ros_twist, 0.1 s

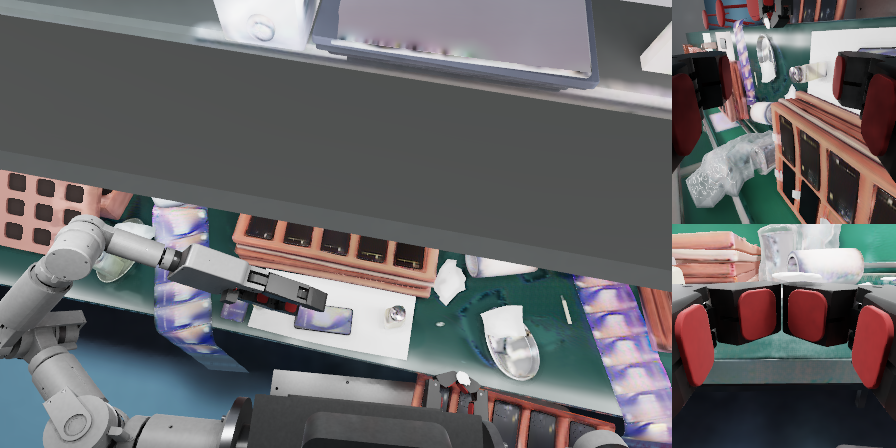R 199 -271 49, 99 -11 -3, -11 -99 -3, 1. L 284 126 266, -9 -85 -53, 11 52 -85, 106. Camera 79 54 1171, 41 2 -91, 9 -100 2

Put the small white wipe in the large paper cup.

right_twist: {linear: {x: 0.090, y: -0.004, z: 0.060}, angular: {x: 0.00, y: 0.00, z: 0.00}}
right_gripper: {position: 0.000}
left_twist: {linear: {x: 0.000, y: 0.000, z: 0.000}, angular: {x: 0.00, y: 0.00, z: 0.00}}
left_gripper: {position: 0.106}
